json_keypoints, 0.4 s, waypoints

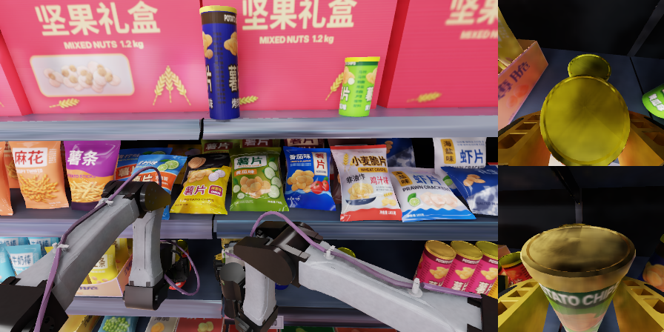R 423 75 -168, 99 12 -6, 12 -99 1, 69. L 445 291 -233, 86 16 -49, 18 -98 0, 63. Camera -132 -6 385, 91 5 -40, 4 -100 -2
{"right": {"points": [304.3, 60.7, -160.7, 417.9, 118.9, -168.9, 428.5, 30.8, -167.8]}, "left": {"points": [341.7, 271.8, -174.1, 452.1, 250.2, -232.8, 436.9, 331.4, -233.0]}}

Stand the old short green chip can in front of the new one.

{"right": {"points": [316.9, 66.6, -168.4, 421.8, 136.6, -174.1, 442.9, 61.0, -173.4]}, "left": {"points": [333.2, 274.4, -186.9, 441.0, 256.9, -248.3, 428.5, 327.8, -248.2]}}
